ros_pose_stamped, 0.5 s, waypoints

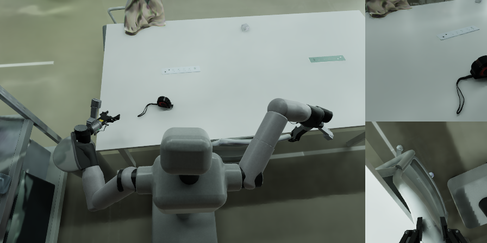R 290 -620 136, -1 12 -99, -91 42 6, 25. L 468 423 146, 76 -32 -57, -38 -93 1, 70. Camera -191 42 1243, 48 -3 -88, -3 -100 2
right_pose: {position: {x: 0.2900, y: -0.6205, z: 0.1357}, orientation: {x: -0.536, y: 0.842, z: 0.055, w: 0.028}}
right_gripper: {position: 0.0251}
left_pose: {position: {x: 0.4681, y: 0.4234, z: 0.1456}, orientation: {x: 0.869, y: -0.168, z: 0.456, w: 0.095}}
left_gripper: {position: 0.0704}

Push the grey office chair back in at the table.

right_pose: {position: {x: 0.2847, y: -0.5211, z: 0.1370}, orientation: {x: -0.530, y: 0.839, z: 0.110, w: 0.057}}
right_gripper: {position: 0.0241}
